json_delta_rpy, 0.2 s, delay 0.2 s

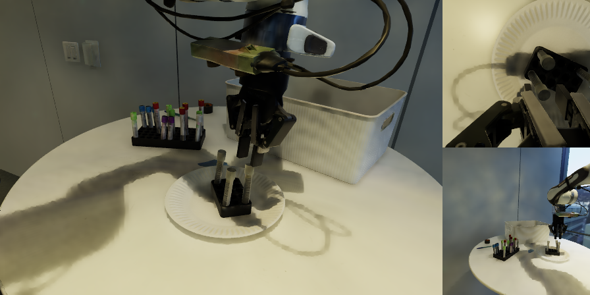R 377 -231 116, -11 7 -99, 51 86 0, 31. Camera -57 -355 346, 83 34 -44, 39 -92 3

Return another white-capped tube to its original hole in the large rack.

{"arm": {"position": {"x": 0.1, "y": -0.1, "z": 0.3}}}
